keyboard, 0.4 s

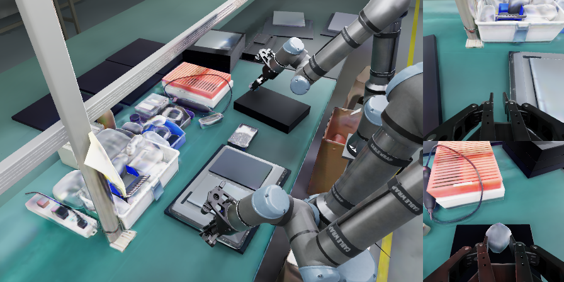R 208 843 1374, -42 84 35, 64 0 77, 43. L -24 841 558, -52 81 27, 46 0 89, 22. Camera 936, 0 66 76, 100 1 0

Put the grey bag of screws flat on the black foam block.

R> a2 f16 s1 e1 x40
